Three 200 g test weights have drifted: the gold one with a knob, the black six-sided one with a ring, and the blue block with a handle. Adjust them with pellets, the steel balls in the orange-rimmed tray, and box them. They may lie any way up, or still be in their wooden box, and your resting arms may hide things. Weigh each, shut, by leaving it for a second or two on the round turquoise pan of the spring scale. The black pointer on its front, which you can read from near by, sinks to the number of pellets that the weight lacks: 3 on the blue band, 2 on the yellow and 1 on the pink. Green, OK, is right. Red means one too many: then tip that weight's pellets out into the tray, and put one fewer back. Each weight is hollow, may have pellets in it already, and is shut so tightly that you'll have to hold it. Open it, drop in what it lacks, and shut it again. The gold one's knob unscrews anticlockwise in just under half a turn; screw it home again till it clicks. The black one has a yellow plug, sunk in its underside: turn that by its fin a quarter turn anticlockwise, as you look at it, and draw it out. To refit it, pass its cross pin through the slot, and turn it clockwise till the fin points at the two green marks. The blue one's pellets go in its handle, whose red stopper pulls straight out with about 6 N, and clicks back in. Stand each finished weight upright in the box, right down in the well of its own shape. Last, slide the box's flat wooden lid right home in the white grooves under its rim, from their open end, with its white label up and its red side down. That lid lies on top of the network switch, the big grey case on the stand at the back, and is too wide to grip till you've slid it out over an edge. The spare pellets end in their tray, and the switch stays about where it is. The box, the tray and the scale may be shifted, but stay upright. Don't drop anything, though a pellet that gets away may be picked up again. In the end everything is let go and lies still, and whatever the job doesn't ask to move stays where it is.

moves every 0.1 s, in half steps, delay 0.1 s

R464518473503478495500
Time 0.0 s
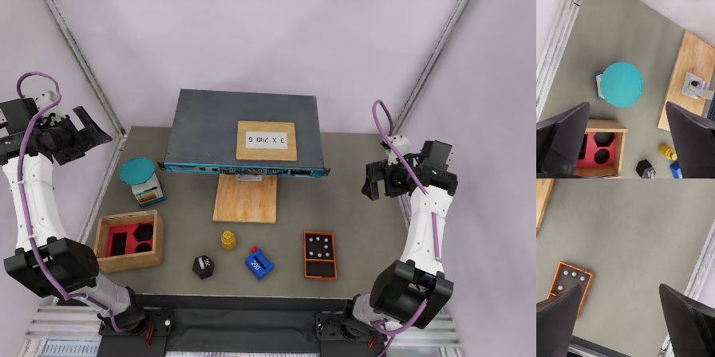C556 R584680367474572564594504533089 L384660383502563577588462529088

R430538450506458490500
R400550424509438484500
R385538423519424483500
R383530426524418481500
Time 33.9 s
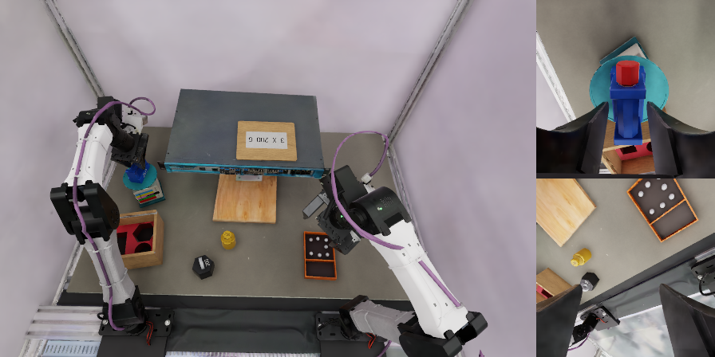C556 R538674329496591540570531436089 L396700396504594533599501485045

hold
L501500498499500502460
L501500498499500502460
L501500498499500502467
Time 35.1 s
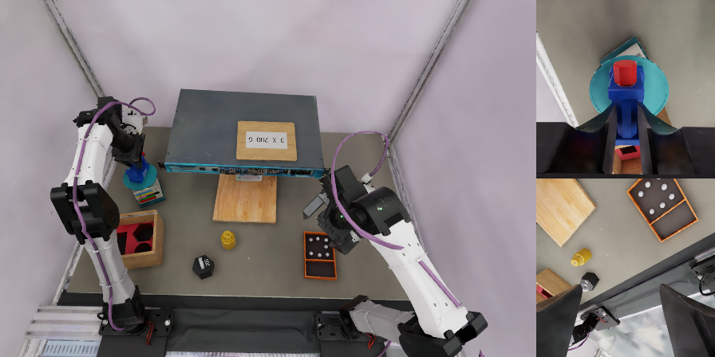C556 R538674329496591540570531436089 L396701396504594533599501485022

R490488501511472501460 L501466498
R480480503521450500460 L502438497
R470470504529432502488 L501416494
R464468507534420501492 L506414476505508496490
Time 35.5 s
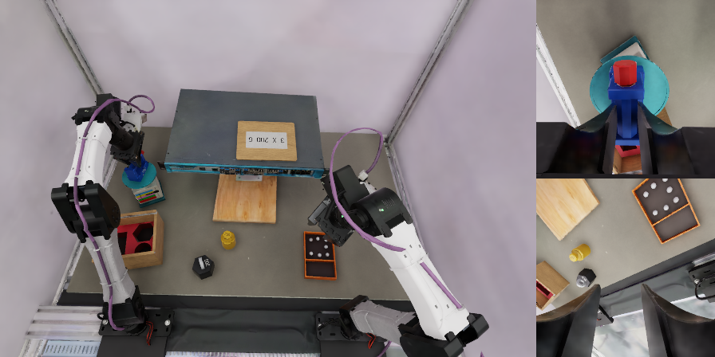C556 R537673329491590543577533446043 L396697397504594533599501485022

R457472511535414499500 L513424452507512492490
R451478514536412497500 L520434422511522488490
R446484518536410497500 L529418402519528486490
R443488521536410497500 L533398383535534483490
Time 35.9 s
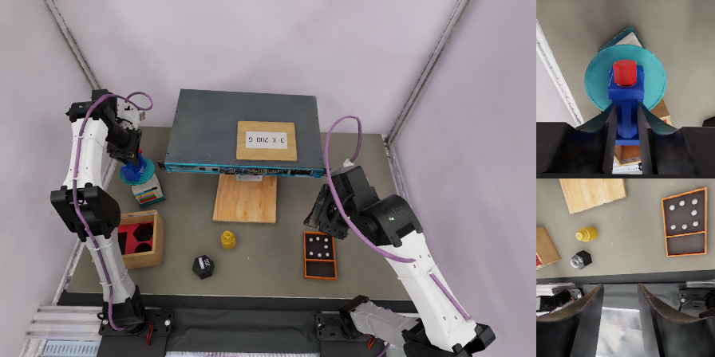C556 R532668330474582550590539483039 L397692391507595530598498482022

R439490523539408496500 L537392376545538481490
R443494525539408496500 L545412378549544481490
R446498527540410497500 L553430383552546481490
R454502529540410497500 L574454395553552479490
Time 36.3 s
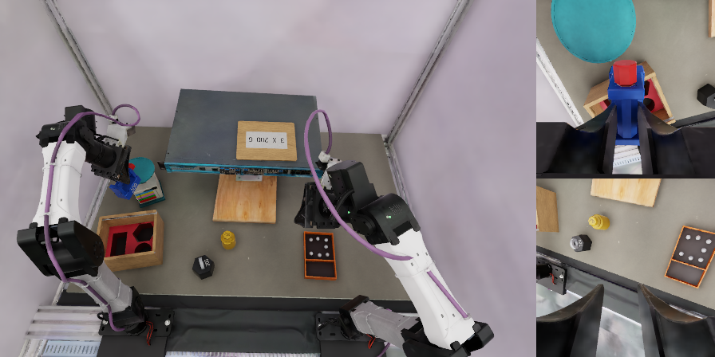C556 R525665333455575549590537526039 L400682368518591538595494470022

R457504529543410501500 L591470402554554477490
R452504528541416500500 L618476428556560474490
R445508529537422500500 L637478450557562472490
R445506525530436499500 L655474481558564470490
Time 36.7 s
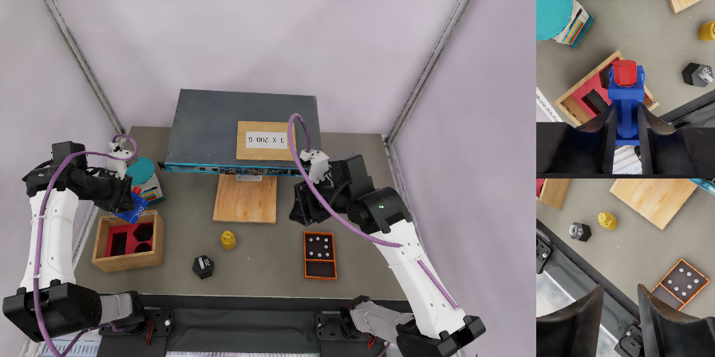C556 R521666337440569541574527561039 L411683348534582547587492452022

R449506522523448499500 L672474499556566469490
R464498512519464503500 L676470513551562469490
R472488505515474506500 L674466521550556468490
R478482499514482508500 L672462524549550465490
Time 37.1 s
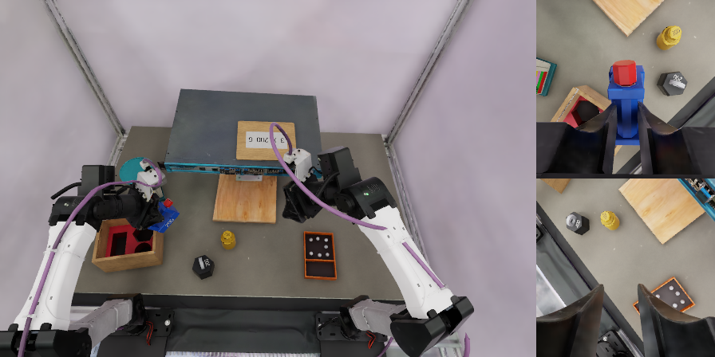C556 R516669340435569534561520576039 L434686343555570546568495427022

R480482498510486508500 L670460523547546464490
R482482499509488509500 L670456523548544463490
R485482498507490508500 L670452523548544463490
R487484499507492508500 L670450528548542463490
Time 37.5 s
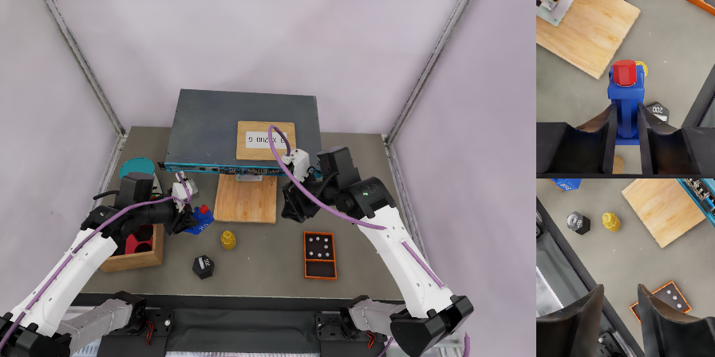C556 R515668341434567533558519579039 L458690342572558538547499412022

R489488499504496505500 L670454528547542464490
R494490499 L669448525548542463490
R498494499 L670438519550544459490
L655428513548542458490
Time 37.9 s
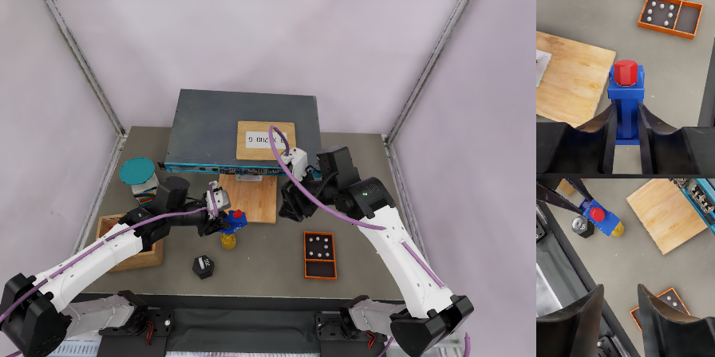C556 R514667340431565532555518582039 L481693343584547526526506404022

L643422506547540457490
L615416499543534460490
L595408498540530461490
L569404499536524465490
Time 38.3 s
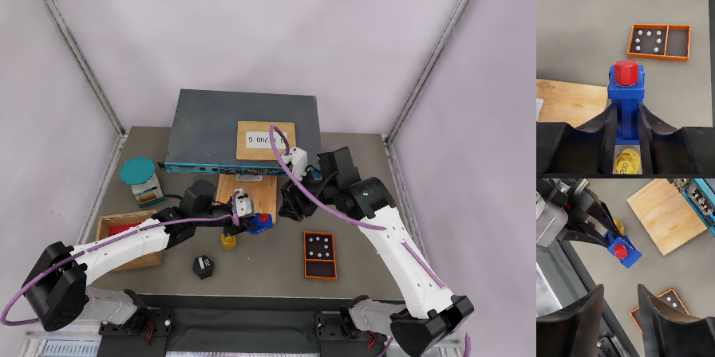C556 R513666341431565532555518582039 L498695343591538518513513402022

L549406502531518469490
L537410502526516473490
L531414501524514477490
L530418500523514479490
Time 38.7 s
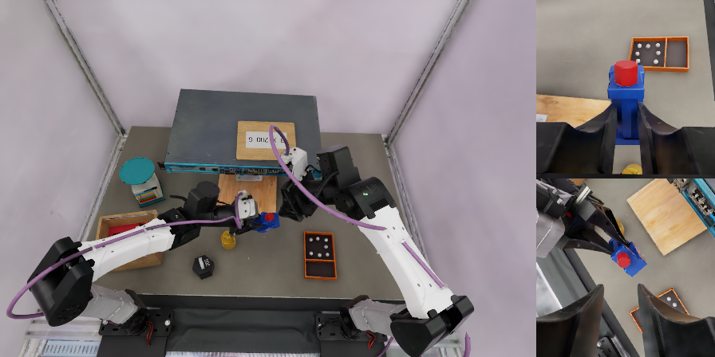C556 R513666341431565532555518582039 L502694343593533516511517402022

L530420500523514479490
L527424501522512478490
L521440500517510482490
L511464501510504490490
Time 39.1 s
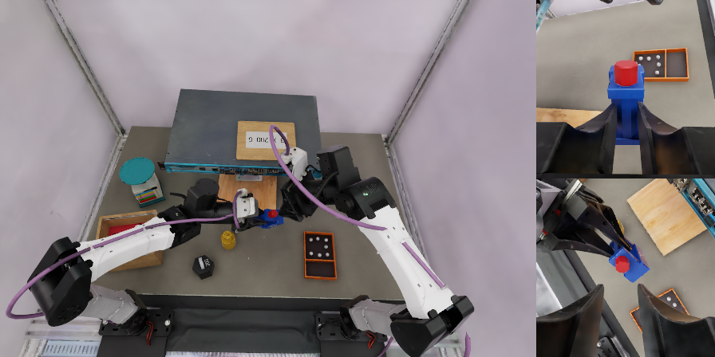C556 R513666340431564532555518582039 L505687343596526514508522403022

L503484502505502496490
L499496502
hold
L496504503
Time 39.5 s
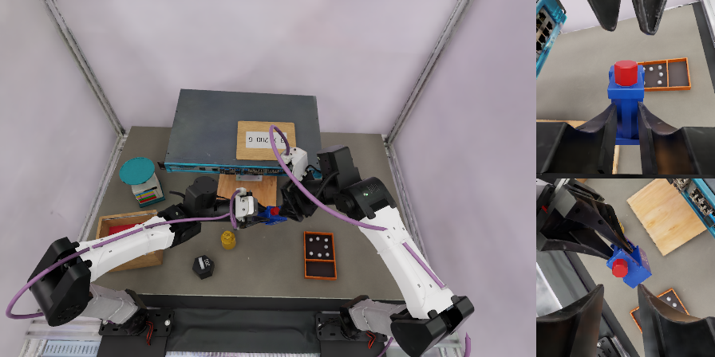C556 R513666340431564532555518582039 L506683343597522512506526404022

L496504503
L496504503
L496504503
L497504501
L497504501
L497504501
L497504501
L497504501
L497504501
L497504501
L497504501
L497502501
R486510504
R478518506501500498500
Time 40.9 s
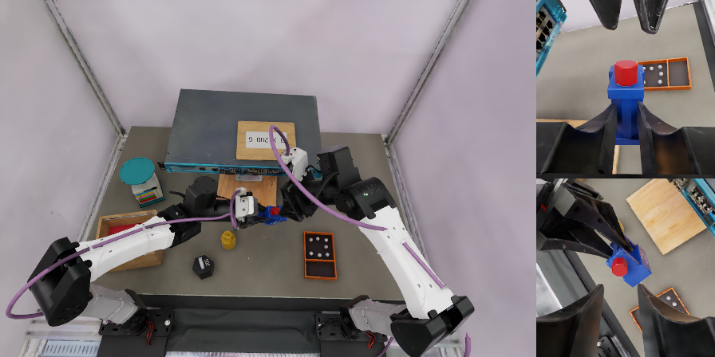C556 R514667340431565532555518581039 L506683343597522512506526404022

R477520508
R474526511
R477534517
R477542517
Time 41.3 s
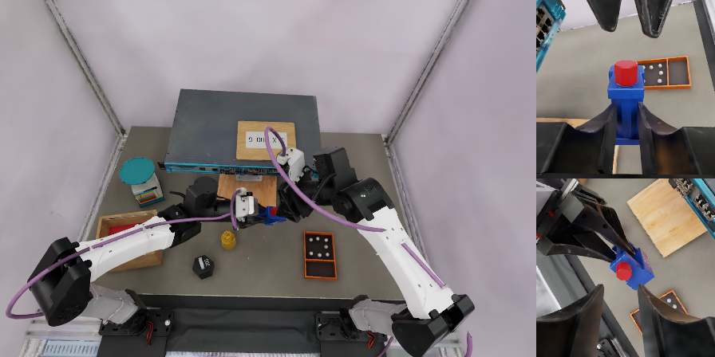C556 R511666340431564533555517582039 L506684343597523512507525403022

R481540514
R482540513
R482538513
R480540512
